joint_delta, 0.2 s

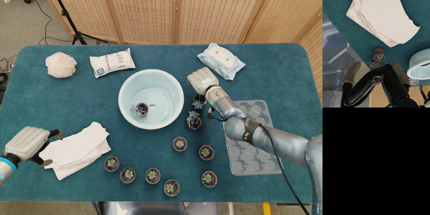R joints 68 -82 15 -69 -19 27 -51, 558 -166 115, -9 24 -97, 93 36 0, 69, tips -22 86 128, -36 142 144, -29 81 87, -42 78 75, -55 82 61. L joints 2 -58 -56 -105 127 3 -29, 359 327 177, -18 -49 -85, 94 -33 0, 67, tips 33 81 127, 49 137 137, 46 76 89, 53 76 66, 69 76 56. Camera 209 -26 859, 37 0 -93, -6 -100 -2

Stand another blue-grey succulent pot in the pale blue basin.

R474493516520460482512507t500500500i500499500 L500500500500500500500507t500501499i500500500
